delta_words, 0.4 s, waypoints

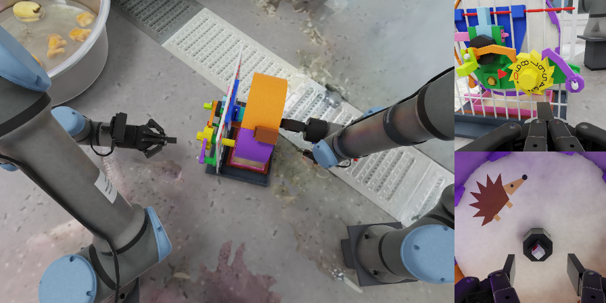R 161 768 385, -97 0 23, -10 -90 -43, 54. L -146 808 330, 99 14 -2, -3 3 -100, 1. Camera 973, 3 94 34, 100 -3 0

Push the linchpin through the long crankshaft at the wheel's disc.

R right 36 down 23 away 11 tipaway 18 cw 5 tipright 16 open 1 L right 0 close 1
